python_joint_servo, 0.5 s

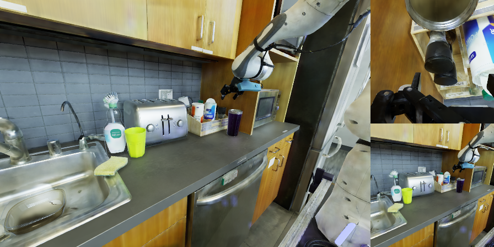R joints -19 1 -3 -130 8 168 -11, 613 -244 222, 56 -19 -81, 31 95 0, 86. Camera 53 547 324, 75 -60 -28, -62 -79 4
arm.servo_j([-0.327, 0.018, -0.046, -2.275, 0.135, 2.927, -0.189])
arm.gripper.move(0.086)

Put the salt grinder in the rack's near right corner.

arm.servo_j([-0.313, 0.002, -0.066, -2.287, 0.096, 2.908, -0.143])
